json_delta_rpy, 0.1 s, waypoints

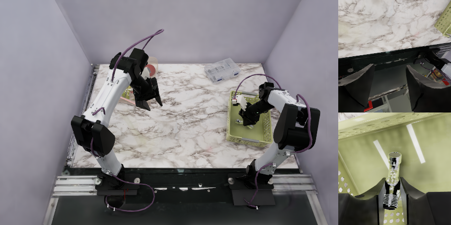R 295 -331 57, 10 40 -91, 91 -40 -7, 23. L 272 133 254, 10 -37 -92, 16 -91 38, 56. Camera -172 63 918, 52 0 -86, 0 -100 -1

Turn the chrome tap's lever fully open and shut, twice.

{"right": {"position": {"x": -22.2, "y": 6.4, "z": -8.5}, "rotation": {"roll": 2.0, "pitch": 5.7, "yaw": 0.9}, "grip": 0.00}, "left": {"position": {"x": -0.6, "y": -0.5, "z": -0.4}, "rotation": {"roll": 0.2, "pitch": -0.1, "yaw": 0.2}}}
